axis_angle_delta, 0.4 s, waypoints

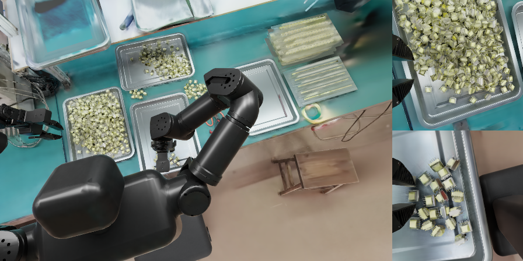R 225 -170 38, 0 0 -100, 24 97 0, 25. L 400 232 153, -7 -24 -97, -96 28 0, 26. Camera -22 -232 1062, 27 -9 -96, -30 -95 0

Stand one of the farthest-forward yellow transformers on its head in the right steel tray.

right position: 0.2 0.0 -0.2; rotation: -0.98 -0.09 0.16 0.2; gripper: 1.3
left position: 0.0 -0.1 0.0; rotation: -0.82 -0.36 0.44 0.2; gripper: 2.7
